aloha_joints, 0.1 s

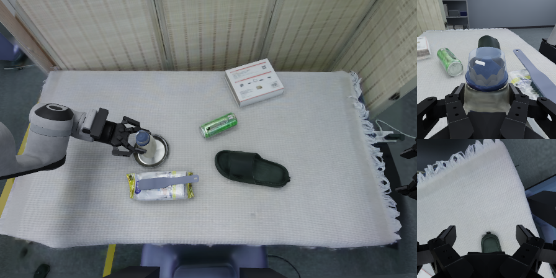R joints -15 -25 -16 -136 -8 112 41, 351 -485 337, 0 0 -100, -92 39 0, 85. L joints 34 34 -18 -116 -51 102 102, 502 191 115, -13 -93 -35, -99 14 0, 56. Camera 213 -28 869, 37 0 -93, 1 -100 1
[0.593, 0.598, -0.308, -2.025, -0.891, 1.773, 1.787, 0.66, -0.267, -0.436, -0.286, -2.378, -0.132, 1.953, 0.715, 1.00]

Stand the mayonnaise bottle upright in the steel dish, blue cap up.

[0.591, 0.598, -0.305, -2.025, -0.890, 1.780, 1.786, 0.19, -0.267, -0.436, -0.286, -2.378, -0.132, 1.953, 0.715, 1.00]
